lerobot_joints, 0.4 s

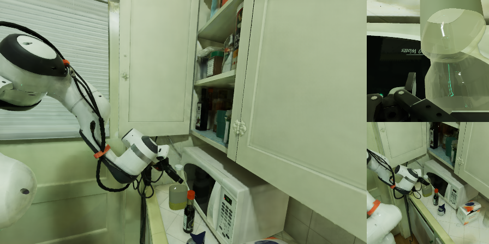R joints -98 -46 112 -134 -32 189 89, 625 142 150, 68 -27 -69, 36 93 0, 88. Camera 134 -337 525, 71 69 -12, 70 -71 7
{"j1.pos": -97.7, "j2.pos": -46.5, "j3.pos": 111.6, "j4.pos": -133.8, "j5.pos": -31.7, "j6.pos": 188.8, "j7.pos": 88.5, "grip.pos": 100}

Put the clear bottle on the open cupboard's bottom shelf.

{"j1.pos": -97.7, "j2.pos": -46.2, "j3.pos": 111.4, "j4.pos": -133.9, "j5.pos": -31.8, "j6.pos": 188.8, "j7.pos": 88.2, "grip.pos": 100}
